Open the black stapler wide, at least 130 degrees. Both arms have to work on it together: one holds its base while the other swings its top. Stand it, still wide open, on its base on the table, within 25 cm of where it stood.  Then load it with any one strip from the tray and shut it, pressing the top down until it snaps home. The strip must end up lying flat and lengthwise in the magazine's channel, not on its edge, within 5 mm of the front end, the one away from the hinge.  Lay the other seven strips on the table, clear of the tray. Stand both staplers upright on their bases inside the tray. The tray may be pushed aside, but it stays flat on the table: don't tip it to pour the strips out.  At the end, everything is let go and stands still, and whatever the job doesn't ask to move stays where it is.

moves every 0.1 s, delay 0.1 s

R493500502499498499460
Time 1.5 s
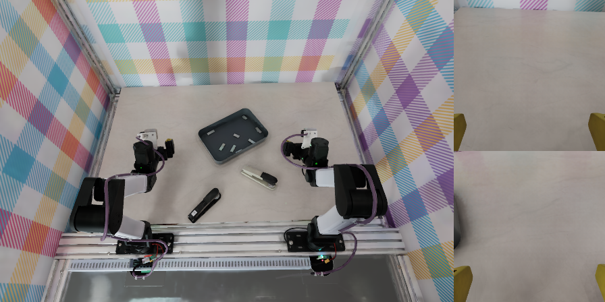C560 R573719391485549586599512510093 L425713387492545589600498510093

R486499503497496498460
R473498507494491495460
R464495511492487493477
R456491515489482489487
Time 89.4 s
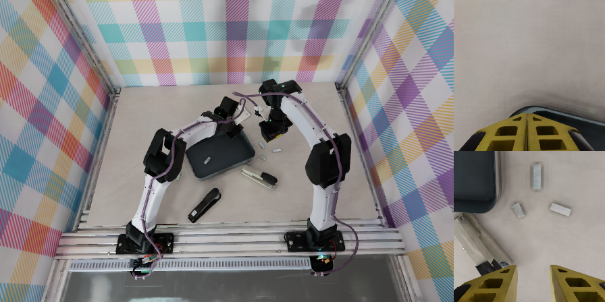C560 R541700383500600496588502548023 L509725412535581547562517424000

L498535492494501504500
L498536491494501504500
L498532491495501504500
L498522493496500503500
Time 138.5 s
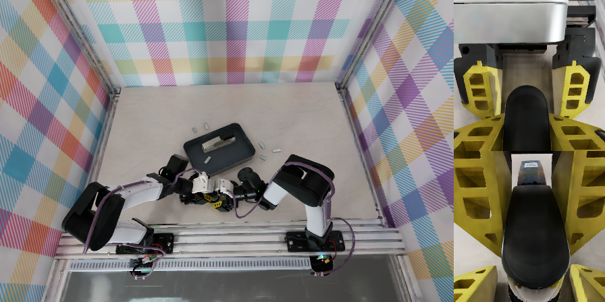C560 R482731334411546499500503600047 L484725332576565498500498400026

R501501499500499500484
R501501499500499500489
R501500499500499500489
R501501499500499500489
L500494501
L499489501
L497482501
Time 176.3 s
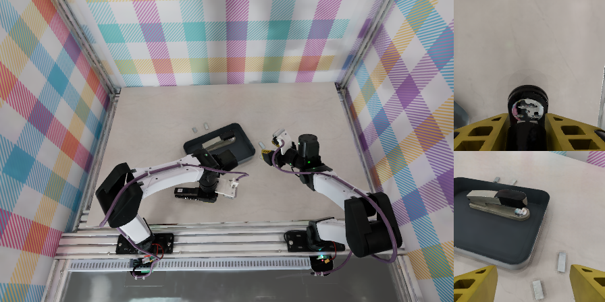C560 R537703375437546562571503570054 L483720330496600500490500401026

L506450513510494485490
L510448526510490486490
L518465546505484491490
L523481557502480495490
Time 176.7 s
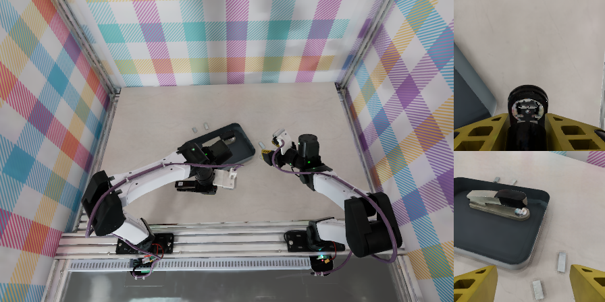C560 R537703375437546562571503570054 L486706336510599510495510401026

L526497563499477498490
L526504562497476499490
L526501561497476498490
L526497563498475497490
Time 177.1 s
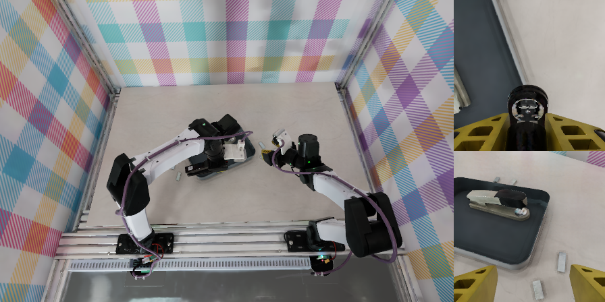C560 R537703375437546562571503570054 L494704357510599512517510402026

L524506558499477497490
L521518551498479498490
L511536528494486502490
L504546511492491506490
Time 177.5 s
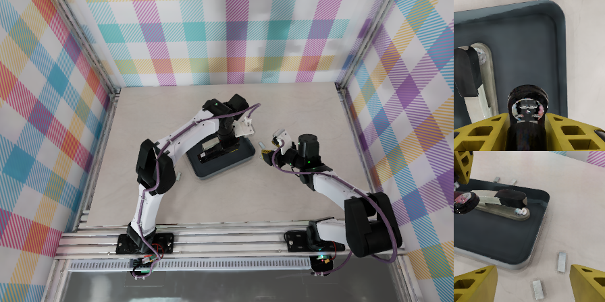C560 R537703375437546562571503570054 L503706378511598514537509408026

L499544500490494508490
L500536498490496509490
L501528499491497508490
L500522498492497507490
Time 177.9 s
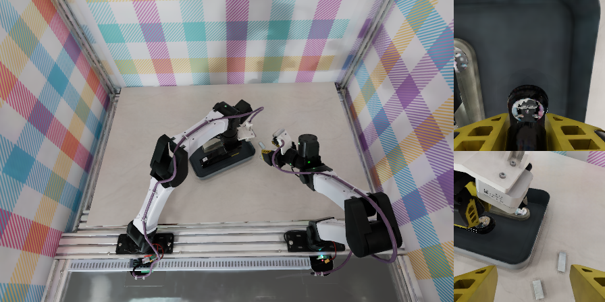C560 R537703375437546562571503570054 L503720380502600504541503409026

L498517495494498506490
L496514494495498505490
L496513494496498504490
L498512496497498503490
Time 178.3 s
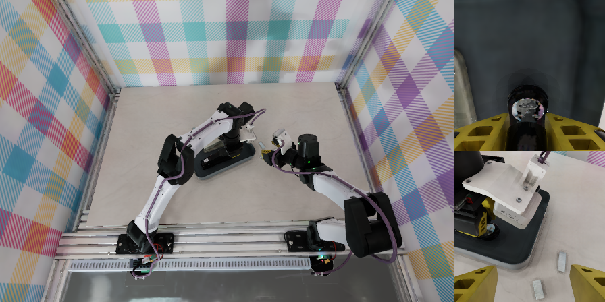C560 R537703375437546562571503570054 L504725380498600500541500409026

L498511496497498502490
L498509496498498502490
L498508497498498502490
L499507497498498502490
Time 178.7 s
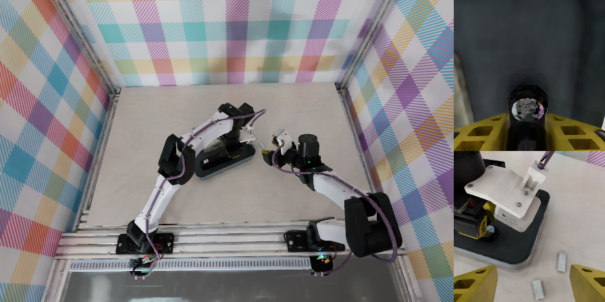C560 R537703375437546562571503570054 L503726380498600499541500409026

L499507497498498502490
L498507497498498502490
L499506497498498502490
L499506497
L499506497
L500504498
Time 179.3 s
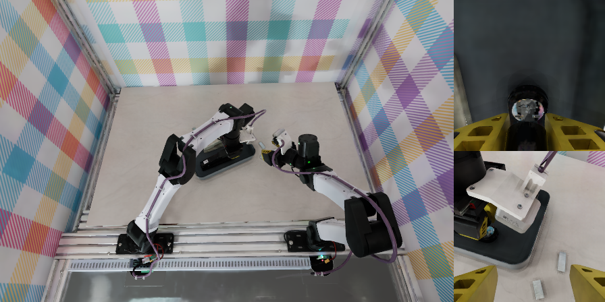C560 R537703375437546562571503570054 L503727379496600498543499410026

L500503498
L500502498
hold
hold
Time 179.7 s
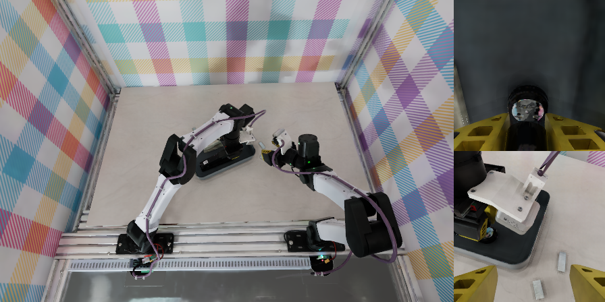C560 R537703375437546562571503570054 L503728379496600497543499410026

hold
L500500500500500500519
L500499500500500500519
L500498500500501500513
L500498500
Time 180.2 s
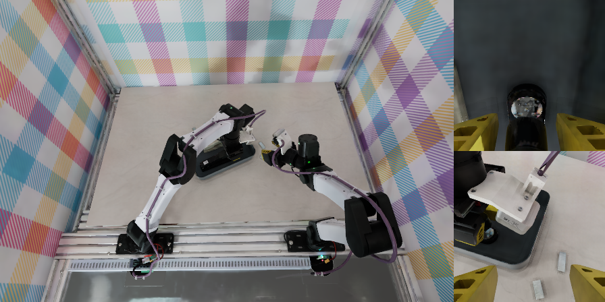C560 R537703375437546562571503570054 L503728379496600497544499410044

L500492500502501498500
L501487501504501497500
L501478501506501495500
L504465504510501491500
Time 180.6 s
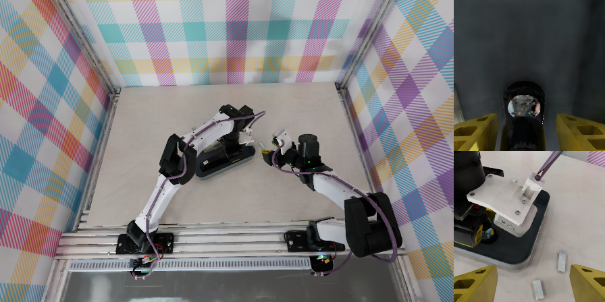C560 R537703375437546562571503570054 L502729378494600495544498410044

L507453508513501488500
L510447511516501486500
L511453512515501487500
L509463510512501489500
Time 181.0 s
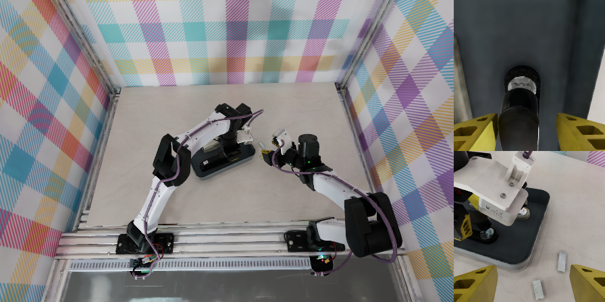C560 R537703375437546562571503570054 L501720377499600501544501410044

L507469508509501492500
L505470505508501493500
L497468496507501494500
L489465488507501494500
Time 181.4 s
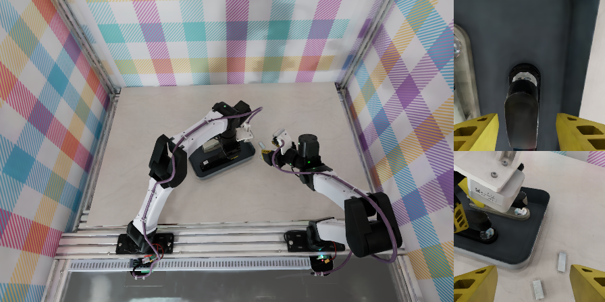C560 R537703375437546562571503570054 L501718377501600503544502410044

L479465476507501494500
L475467471508501493500
L474471471508501493500
L476474473508501493500
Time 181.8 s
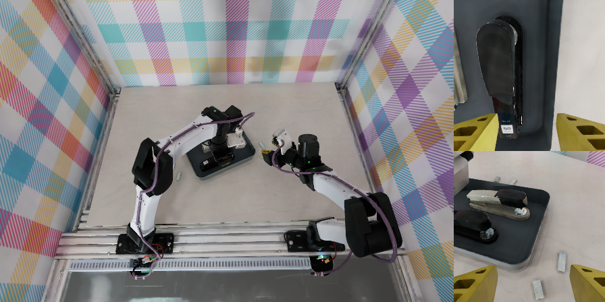C560 R537703375437546562571503570054 L491713365499600500544501410044

L482478480508501493500
L486482483508501494500
L491484490508501494500
L495485494507501494500
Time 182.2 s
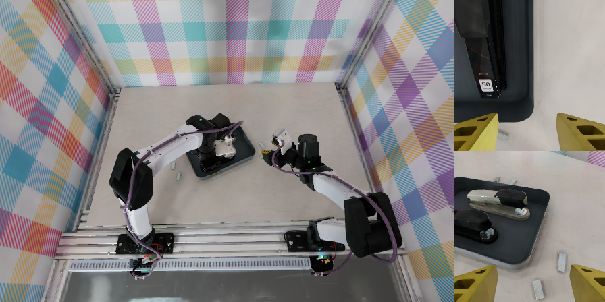C560 R537703375437546562571503570054 L482710355499600501544501410044

L500486501508501494500
L503487504508501494500
L505488506507501494500
L505488507507501494500
